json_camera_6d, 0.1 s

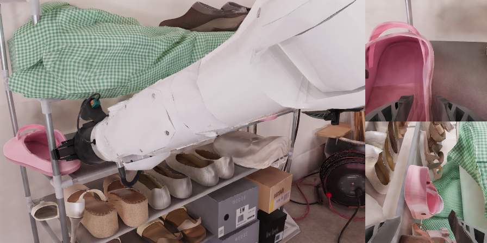R 382 -56 941, -98 10 15, -14 -95 -28, 50. L -229 61 640, -66 16 73, 70 -20 68, 29. Camera 295, 1 -96 -29
{"right": {"position": [0.382, -0.056, 0.941], "rotation": [-0.109, 0.299, -0.948, -0.140, -0.949, -0.283], "gripper": 0.050}, "left": {"position": [-0.229, 0.061, 0.640], "rotation": [-0.255, -0.967, -0.014, 0.705, -0.196, 0.682], "gripper": 0.029}}

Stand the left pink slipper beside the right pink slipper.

{"right": {"position": [0.436, -0.064, 0.923], "rotation": [-0.203, 0.292, -0.935, -0.111, -0.955, -0.274], "gripper": 0.050}, "left": {"position": [-0.232, 0.060, 0.641], "rotation": [-0.254, -0.967, -0.018, 0.704, -0.197, 0.682], "gripper": 0.000}}
